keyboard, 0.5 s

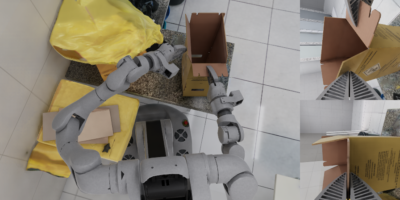R 252 1030 528, -13 25 96, -1 97 -25, 4. L 141 988 607, 68 48 55, -37 88 -30, 0. Camera 1442, -2 94 34, 100 2 0

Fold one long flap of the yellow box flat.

R> x4 L> d35 r4 s1
